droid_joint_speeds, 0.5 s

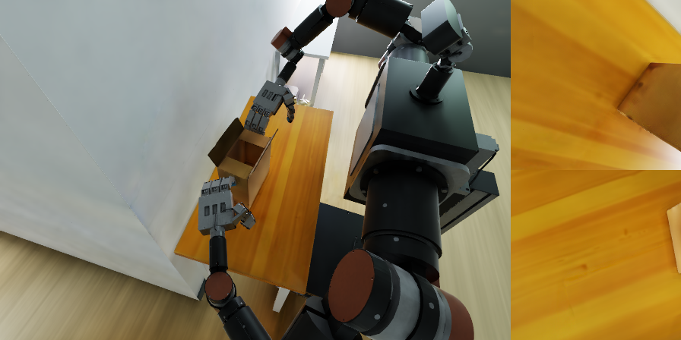R joints 12 87 91 63 -100 -62 44, 401 -222 176, -15 -32 -94, -73 -60 32, 138, tips -103 -35 149, -160 -195 131, -133 -216 127, -105 -236 123. L joints -109 -45 -52 98 -135 -30 -101, 387 244 171, -19 -14 -97, 86 -51 -9, 139, tips -104 37 147, -153 199 131, -125 218 128, -92 230 129. Camera 194 601 942, 22 -57 -79, -93 -36 0

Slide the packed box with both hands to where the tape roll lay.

[-0.03, 0.11, 0.04, -0.08, 0.03, 0.07, 0.07, 0.00, 0.000, 0.000, 0.000, 0.000, 0.000, 0.000, 0.000, 0.000, 0.000, 0.000, 0.000, 0.000, 0.05, 0.10, -0.12, -0.06, -0.14, -0.17, 0.09, 0.02, 0.000, 0.000, 0.000, 0.000, 0.000, 0.000, 0.000, 0.000, 0.000, 0.000, 0.000, 0.000]
